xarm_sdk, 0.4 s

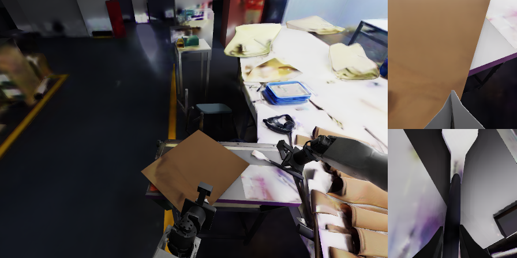R 666 -343 19, 23 34 -91, 83 -56 0, 17. L 469 23 77, 73 -33 -60, -42 -91 -1, 0. Base. Camera 157 61 742, 72 0 -69, 0 -100 0
right.set_servo_cartesian([666.4, -342.8, 18.6, 179.8, -24.1, 55.8])
right.set_gripper_position(163)
left.set_servo_cartesian([468.7, 23.0, 76.9, -179.0, -53.0, -25.6])
left.set_gripper_position(0)
base.move(0.0, 0.0, 0.0)

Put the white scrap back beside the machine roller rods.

right.set_servo_cartesian([666.2, -335.8, 14.6, 179.7, -24.0, 56.1])
right.set_gripper_position(0)
left.set_servo_cartesian([468.6, 21.2, 77.5, -179.5, -53.0, -25.3])
